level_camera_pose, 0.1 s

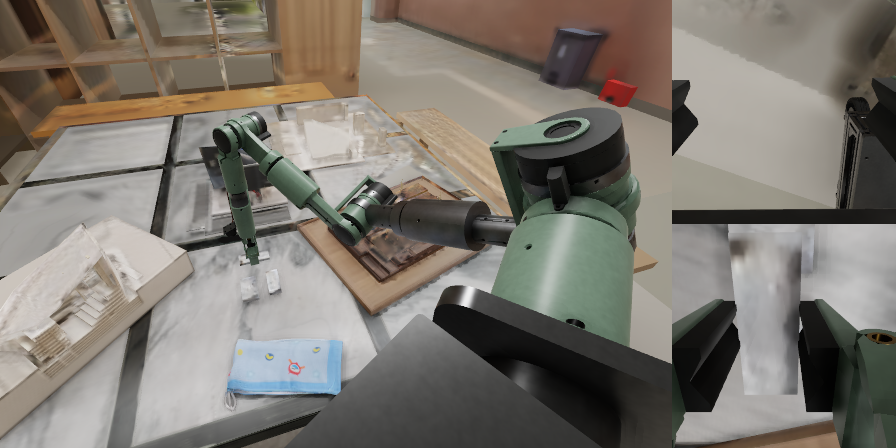R -222 618 603, 0 100 1, -30 -1 95, 28. L -629 585 -35, 1 100 1, 74 -1 68, 75. Base. Head -44 40. Camera 757, 0 65 76, 100 0 0
R445654401500600501470499595028 L343646241501600501574499568075 B500500500 E500500

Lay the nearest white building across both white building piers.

R444656401500600501470499595000 E501500
